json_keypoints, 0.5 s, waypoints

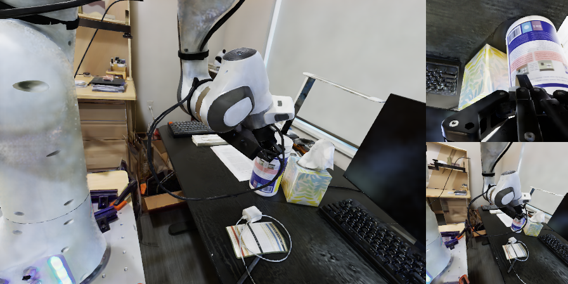R 527 72 175, 55 8 -83, -13 99 1, 1. Camera 93 -337 472, 44 79 -43, 89 -43 13
{"arm": {"points": [461.0, 62.9, 274.8, 528.8, 62.1, 175.2, 526.1, 82.5, 175.4]}}

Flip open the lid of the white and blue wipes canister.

{"arm": {"points": [479.1, 80.4, 278.7, 545.8, 79.3, 178.5, 543.1, 99.1, 178.5]}}
